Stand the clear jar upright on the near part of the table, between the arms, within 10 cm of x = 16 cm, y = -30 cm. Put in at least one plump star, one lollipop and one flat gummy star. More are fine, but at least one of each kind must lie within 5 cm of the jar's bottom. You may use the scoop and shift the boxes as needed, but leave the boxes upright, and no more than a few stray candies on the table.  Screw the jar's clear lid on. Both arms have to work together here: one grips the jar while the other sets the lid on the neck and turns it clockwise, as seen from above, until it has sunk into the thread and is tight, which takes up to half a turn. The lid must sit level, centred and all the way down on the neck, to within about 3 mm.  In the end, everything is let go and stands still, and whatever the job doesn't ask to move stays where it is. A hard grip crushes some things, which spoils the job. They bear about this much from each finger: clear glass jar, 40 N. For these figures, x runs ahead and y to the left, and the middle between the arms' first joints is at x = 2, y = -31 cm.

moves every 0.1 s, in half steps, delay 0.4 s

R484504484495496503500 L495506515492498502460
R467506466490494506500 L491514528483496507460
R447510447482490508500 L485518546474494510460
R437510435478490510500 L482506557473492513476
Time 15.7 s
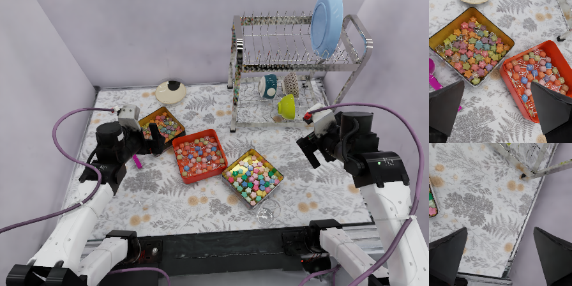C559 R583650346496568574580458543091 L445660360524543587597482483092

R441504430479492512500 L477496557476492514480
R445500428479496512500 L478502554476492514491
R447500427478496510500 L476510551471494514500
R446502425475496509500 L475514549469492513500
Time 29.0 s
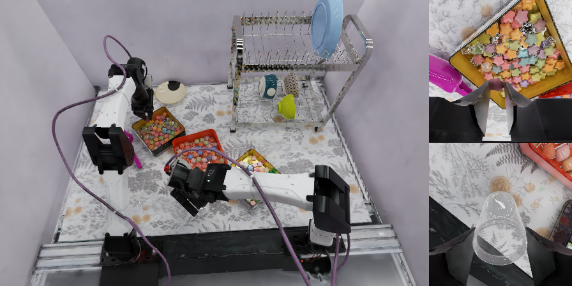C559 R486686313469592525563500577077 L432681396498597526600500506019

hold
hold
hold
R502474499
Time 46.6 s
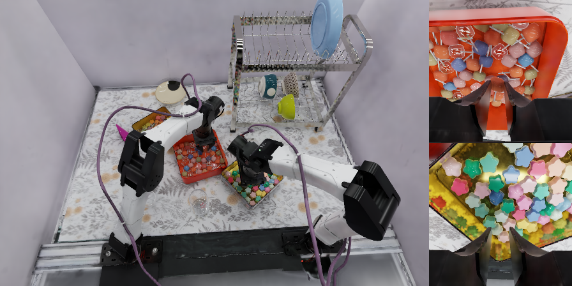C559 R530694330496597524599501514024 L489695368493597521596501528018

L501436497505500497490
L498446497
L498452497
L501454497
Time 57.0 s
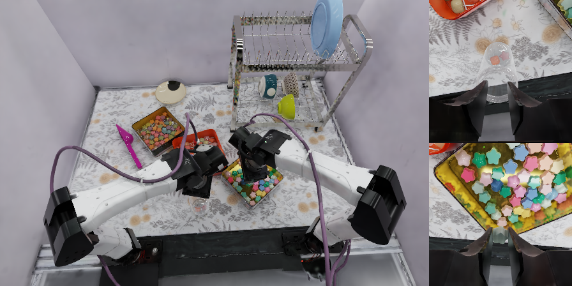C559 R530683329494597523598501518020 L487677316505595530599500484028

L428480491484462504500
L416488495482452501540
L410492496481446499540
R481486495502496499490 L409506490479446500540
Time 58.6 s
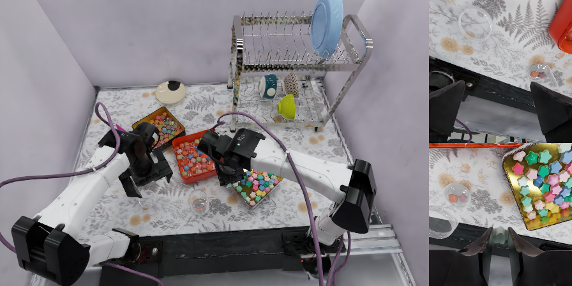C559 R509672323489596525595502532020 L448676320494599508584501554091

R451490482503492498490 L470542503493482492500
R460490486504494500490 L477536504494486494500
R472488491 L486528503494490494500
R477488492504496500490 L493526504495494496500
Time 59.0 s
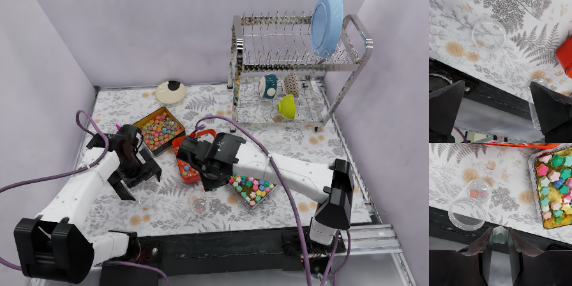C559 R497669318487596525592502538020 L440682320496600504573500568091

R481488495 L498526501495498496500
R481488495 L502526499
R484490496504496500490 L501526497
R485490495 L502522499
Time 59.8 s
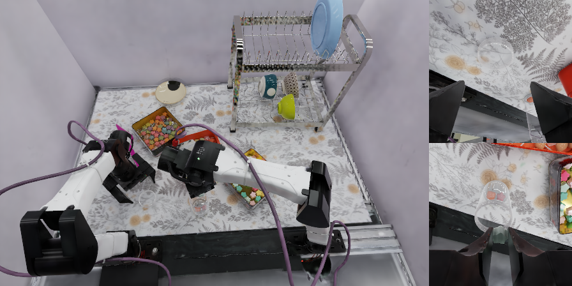C559 R488671315487596526590501543020 L435690321499600502567499574091

R500486500 L502506496
R500484500 L504504495495498499500
R500486500 L503504494494498497500
R500486500 L503504494494498497500
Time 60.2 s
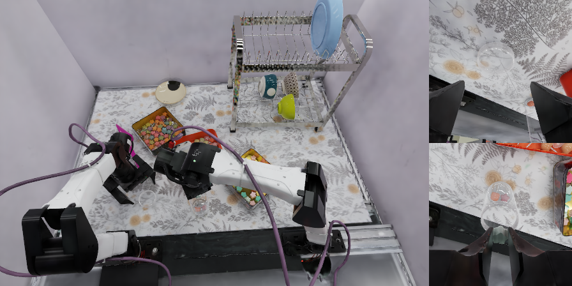C559 R485671314486596526590501544020 L434693322499600503566499575091

R500488500 L503504494495498499500
R500492500 L503502494
L501500495
L501500495
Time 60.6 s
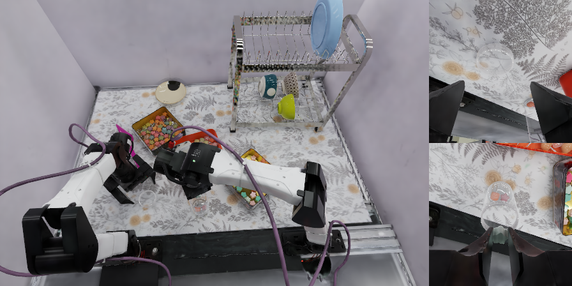C559 R485671314486596526590501544020 L434693322499600503566499575091

L502500496
hold
hold
R497506499 L501516495
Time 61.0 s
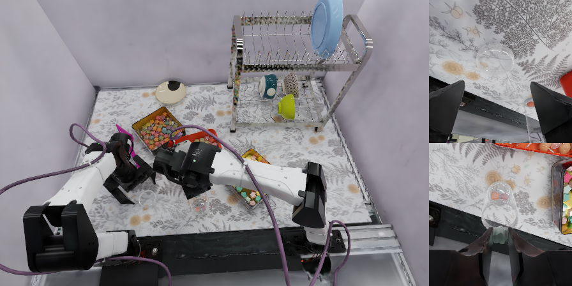C559 R485670314486595527590500544020 L435694322500600502566499575091

R499512498 L500532493
R499522498 L500548493
R497530499 L499556503502500499500
R498538501 L499556514
R496536500 L500554521509500499500
R494536501 L500536523512500500500
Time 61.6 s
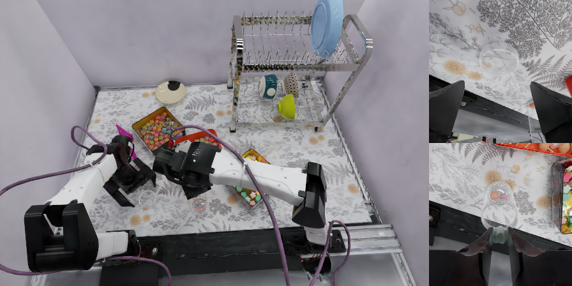C559 R485670314487595527590500544020 L435696319500600498566501575091

R494532501501498506490 L500518523512500500500
R492520502501498506490 L500506523510500501475
R492510502501498506490 L500502521507500500475
R492498502502498508490 L499500514506500499481
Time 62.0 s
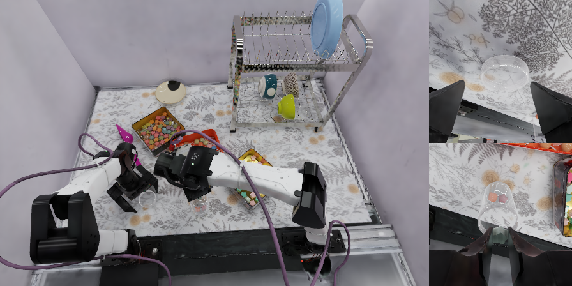C559 R486675314489596527590498544020 L435705317500600495566503575091

R496498500501498506490 L498500513
L500498512
L499498510
L499498505
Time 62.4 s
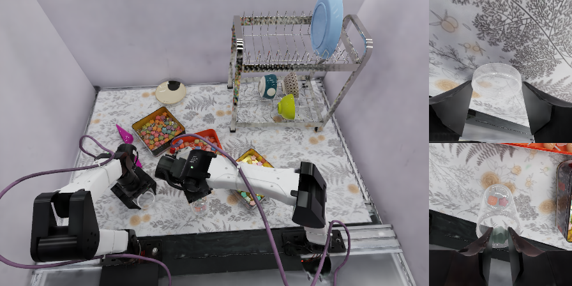C559 R486679314489596527590498544020 L435706318500600498566502575067

R500492500500498504514 L499498505
R498488501500498504507
R498486501500498504505
R500492500
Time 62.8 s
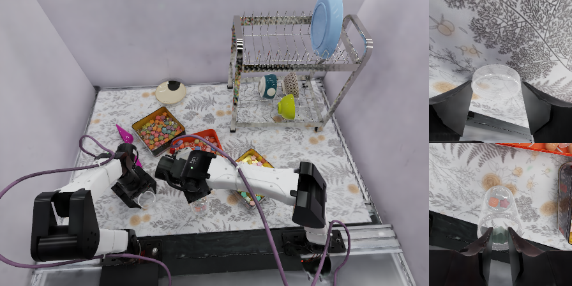C559 R485680314488596527590499544020 L435706319500600500566500575067

hold
hold
R501504497
R501504497
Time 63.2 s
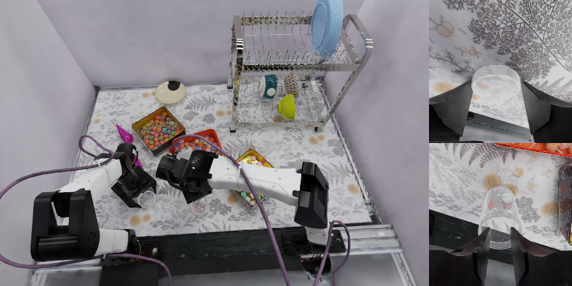C559 R485678314486595527590500544027 L435706320501600500565500576067

R501504497
R501478497 L500498500501502502484
R502454496 L500498500501502502484
R516440479509492504500 L500498500501502502487
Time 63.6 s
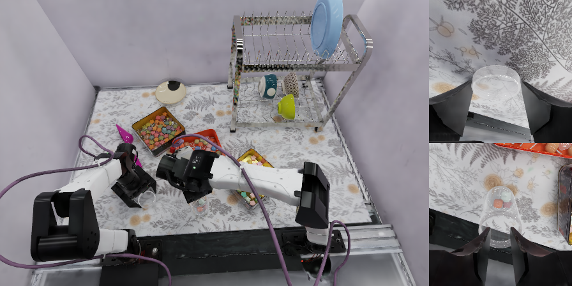C559 R485678314486595527589501545027 L435706320501600500565500576067

R528434464521486509500 L500498500500502500487
R549468444529478511500 L500482500501502502487
R551490441538474518500 L500466500
R539512452543474524500 L499440503
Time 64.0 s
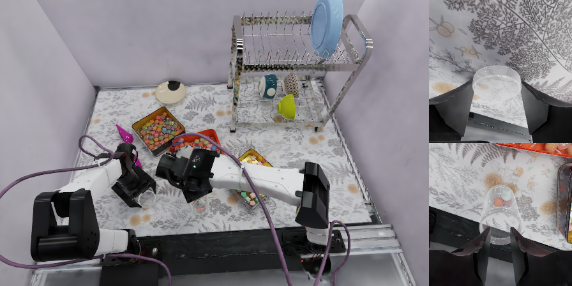C559 R485675314484595527589502545027 L435706320501600500565500576064

R524522466546478529500 L501424497
R499528482550488536540 L500424488
R483530494551498540540 L501432478491500501490
R470530508553510544540 L500458472488500500490
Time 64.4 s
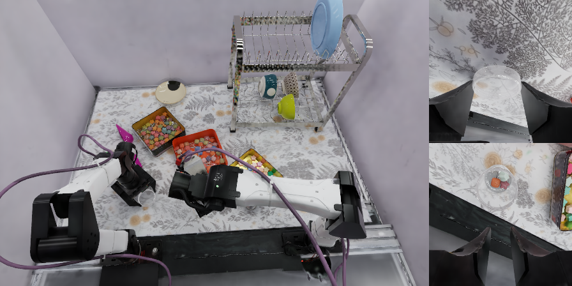C559 R494671303477591534582500557027 L435704321501600502565498576064

R462528517552518546527 L500478472487500501490
R461526520550522547522 L501492474489502501490
R462522522549524550511 L501496481491502501490
R463518519550526552500 L500496488
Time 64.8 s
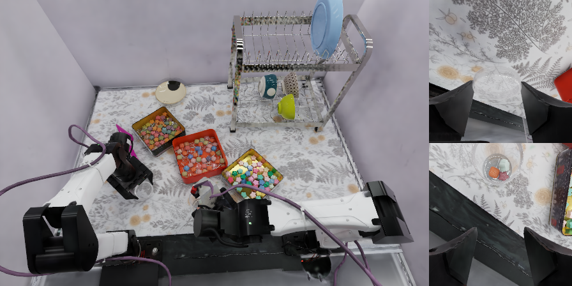C559 R501679296462580547575497566067 L435693324500600506565496576064

R466522517550526552500 L499496491
R468528516550528547500 L500498493
R472528516550528547500 L500500496
R467524523549534546500
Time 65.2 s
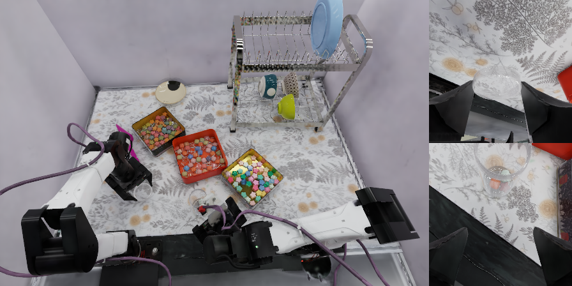C559 R499687296453562563577494564091 L435692321501600502565498576064

R465522527546538545500
R473506525534532536500
R476500527530532531500
R475490526523530528500
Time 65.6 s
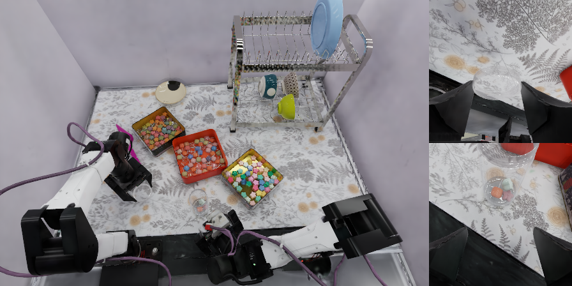C559 R496695296449538577581492558091 L435691321501600500566499575064

R475498526523530524500
R481500520518524515500
R487496521515522514500
R491494524511522512500
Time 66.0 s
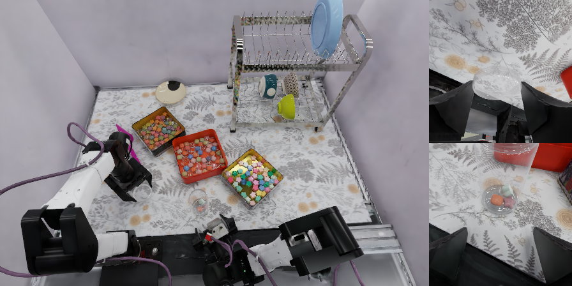C559 R493700299454519587588494547091 L435691320501600500566499575064

R491498524511522512500
R492504526511520507500
R496506525510520506500
R497506527510520506500
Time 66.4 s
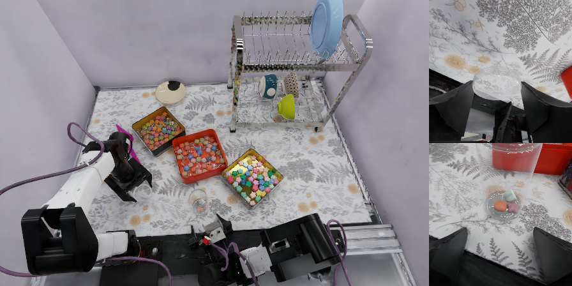C559 R490701301460511591591497541091 L435691320501600500566500575064

R496502521507516505500
R497502515506514506500
R501502511505510501500
R501504509505510501500
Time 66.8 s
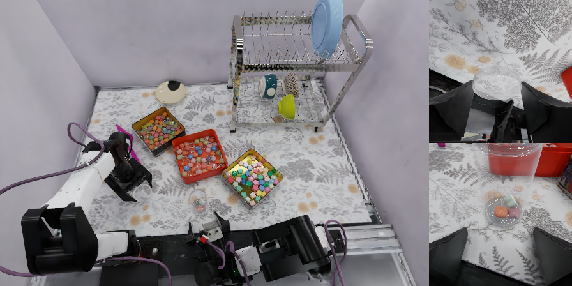C559 R488702303465507593593499536091 L435691320501600500566500575064

R503506510504510500500
R503508510504510500500
R502508508503508498500
R503504505
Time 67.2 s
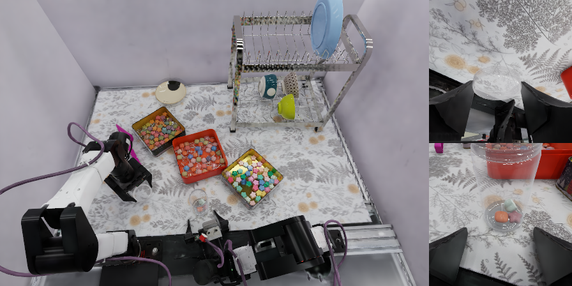C559 R487701304467505594594501533091 L435691320501600500566500575064

R504502502
R505504501
R503504501
hold
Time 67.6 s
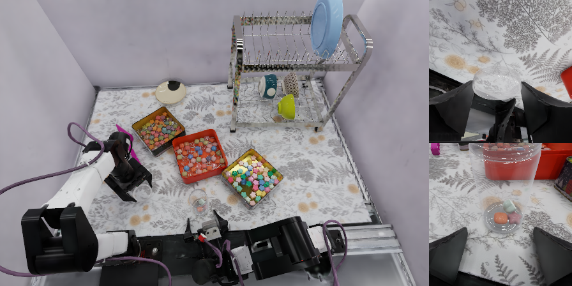C559 R487702305470504595595500530091 L435691320501600500566500575064

hold
hold
hold
hold
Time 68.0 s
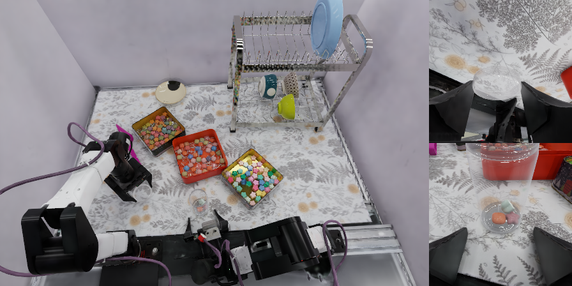C559 R488702306471503596596499529091 L435691320501600500566500575064

R495498507 L520480495500496500504
R496498516 L540460493500492500500
R493498520 L559440490500488500500
R493500520 L567430480500482500500
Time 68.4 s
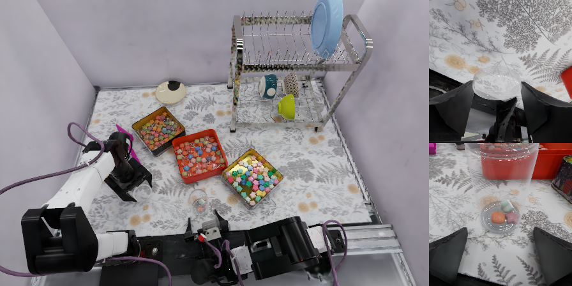C559 R488702306471503596596499529091 L435691320501600500566500575064

R493502516 L566426474497476499500
R495502507499492498500 L544448472493476500500
R495502507499492498500 L543452471491474501500
R496504509499492498500 L549454469491474501500
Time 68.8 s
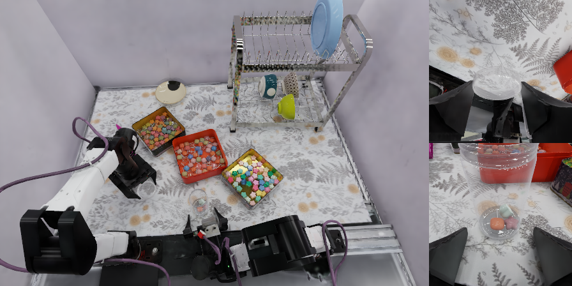C559 R487702308474503596596500526091 L441686322501600502567498574064

R496506514499492498500 L563444469491474501500
R497506511500492496500 L550456474494478501500
R496506509500492496500 L551468473491474501500
R495506507500492496500 L559482471489472501500
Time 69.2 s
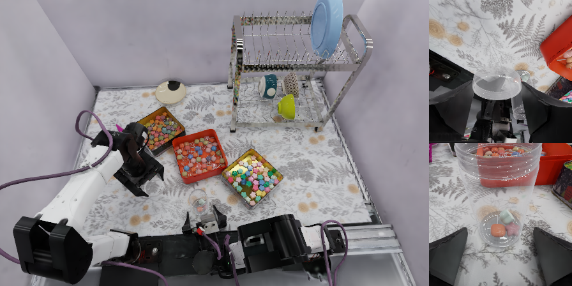C559 R487701310474503596597501526091 L449677321501600503562497578064

R494506510500492496500 L577480470489472501500
R494508510500492496500 L559484478492474502500
R494506506499492498500 L556494482492470502500
R495504499499490498500 L552502482492470502500
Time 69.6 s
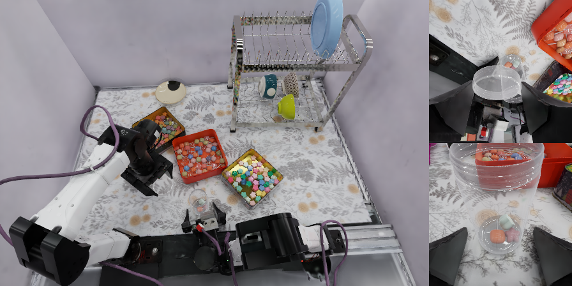C559 R486701312474503597597501526091 L458670319502600504558496582064

R494504494499490498500 L556506482492472502500
R495504496499490498500 L555506483494476501500
R495504496499492498500 L538504490497476502500
R498504497499492498500 L531504494498478501500
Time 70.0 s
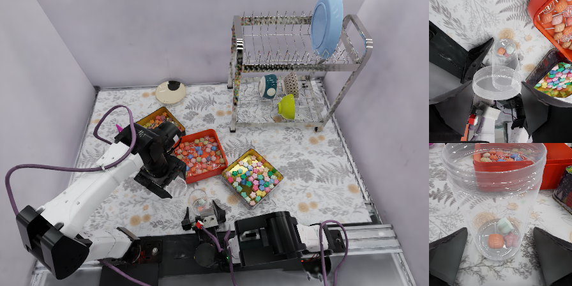C559 R486702314475503597597501525091 L469668316502600502552497585064

R499504498 L528502496500482500500
L528502496500484500500
L526502497499486498500
L524502498499488498500
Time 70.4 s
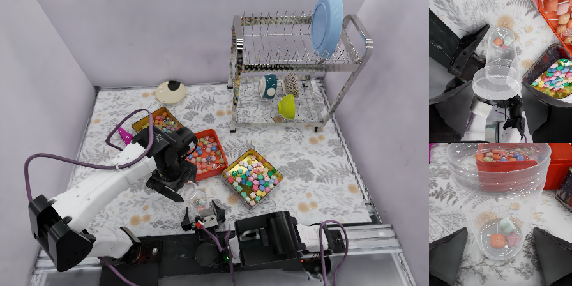C559 R486702314472503596596501528091 L477669314500600500546500589064

L522504499499488498500
L522504499500490500500
L520502498502490499500
L513500499502492499500
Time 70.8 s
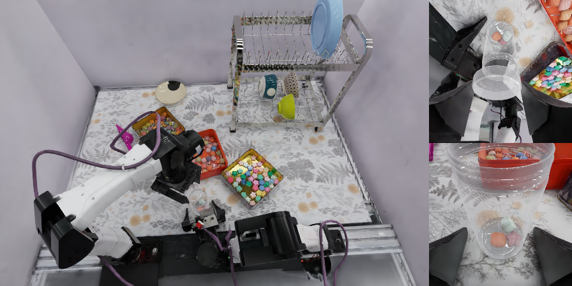C559 R485702314470504595595500530091 L481669313500600500542500591064

L507500500502492499500
L503500501499494498500
hold
R502500499502502499494
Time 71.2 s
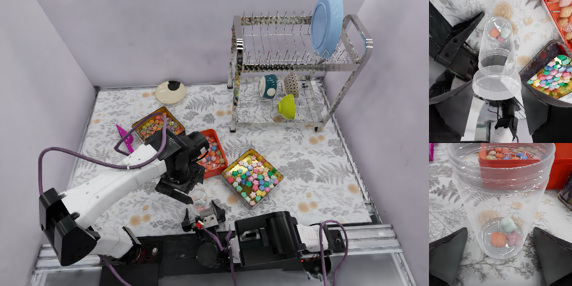C559 R485702314470504595595500530091 L483670313500600500540500592064

R502500499502502499494
R502500499500502500488
R502498499500502500488
R500496500501502502488
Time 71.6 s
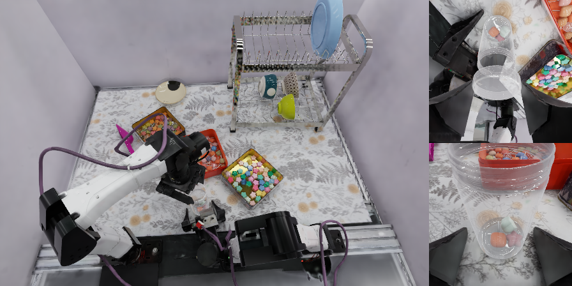C559 R485702314470504595595500530090 L484670313500600500539500592064

R500494500501502502488
R499494498499502503488
R499496498499500503488
R497498499498500501488
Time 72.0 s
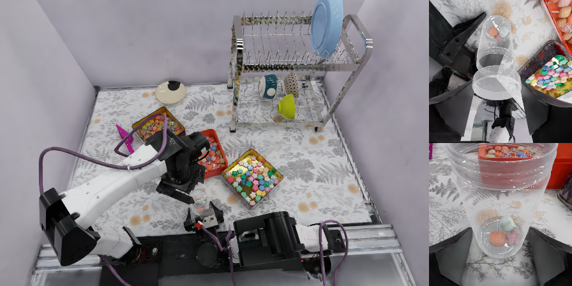C559 R486703314470504595595499530075 L484670313500600500538500593064

R498498501500500500488
R497498499500500500494
R497498499500500500494
R497498499500500500494
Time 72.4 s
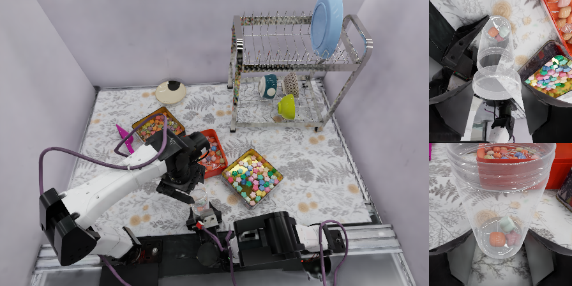C559 R486702314471503596596500529063 L484670313500600500537500593064

R497498499500500500504
hold
hold
hold
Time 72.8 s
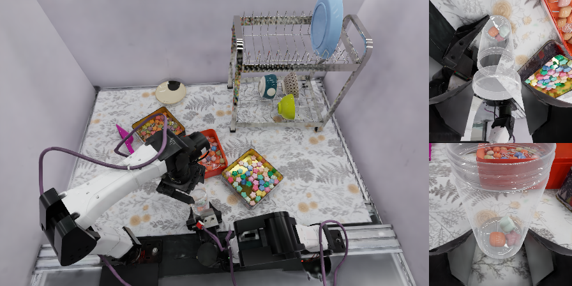C559 R486702314471503596596500529063 L484670313500600500537500593064

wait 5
L502508496501500502490
L505516493
L504524495
L501530495
L500530500
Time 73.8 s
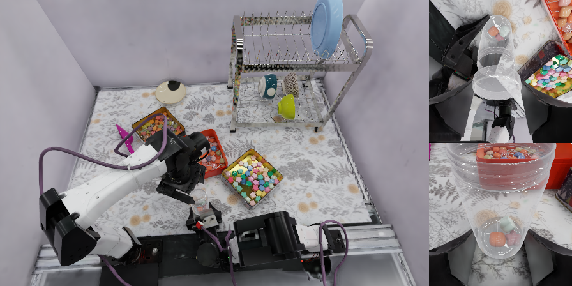C559 R486702314472503596596499528063 L484670313501600500537500593064

L500530500
L501528502
L501528502
L501528502
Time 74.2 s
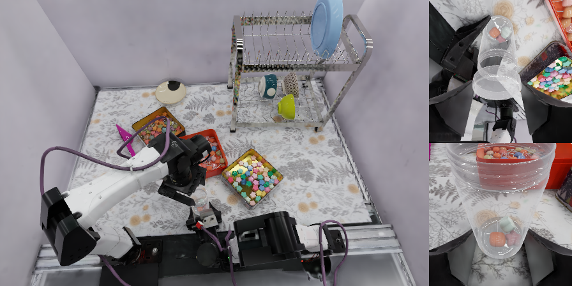C559 R486702314472503596596499528063 L484673312500600499538500592064

L501528502
L500522500
L497522499
L497522499
